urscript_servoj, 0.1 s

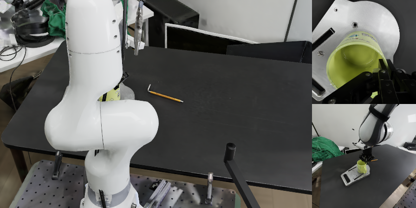R joints 18 14 -4 -138 4 153 -139, 479 117 108, -1 1 -100, -51 -86 0, 6. Camera -598 -236 1045, 72 13 -68, 18 -98 0
servoj([0.3094, 0.2528, -0.0682, -2.4137, 0.0726, 2.6635, -2.4263])
rq_move(238)

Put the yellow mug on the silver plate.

servoj([0.3164, 0.2508, -0.0746, -2.4043, 0.0444, 2.6598, -2.4109])
rq_move(255)
